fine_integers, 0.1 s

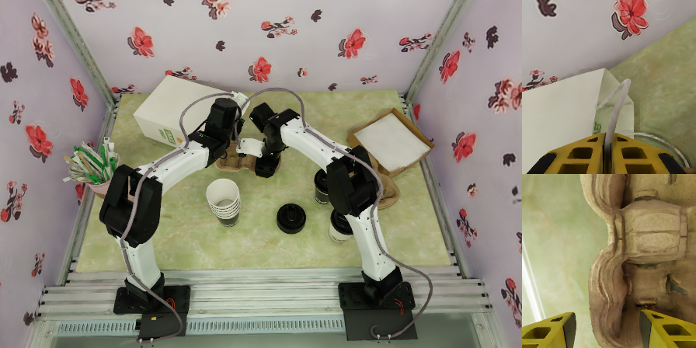R 388 -2 74, 6 25 -97, 99 -17 2, 42. L 504 100 201, 89 -6 -45, -28 -84 -46, 3. Camera -168 8 965, 51 0 -86, -2 -100 0
38831,-244,7430,-22704,-19190,-3165,4235,50437,9976,20094,-23714,7322,-14936,303

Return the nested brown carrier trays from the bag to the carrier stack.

38589,-200,4757,-22682,-19276,-2488,4210,50441,9977,20115,-23699,7333,-14942,0
